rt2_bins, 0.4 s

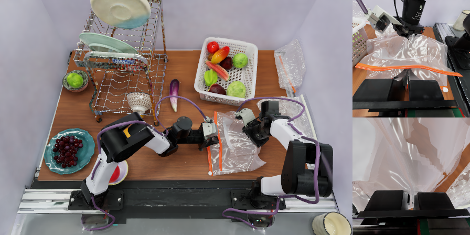R 229 -321 20, 25 17 -95, 64 -77 3, 0. L 226 -170 58, 9 -98 -18, -100 -9 -1, 0. Camera -171 13 954, 49 -1 -87, 0 -100 1

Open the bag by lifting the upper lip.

0 128 128 128 128 128 129 255 128 120 132 128 128 128 255
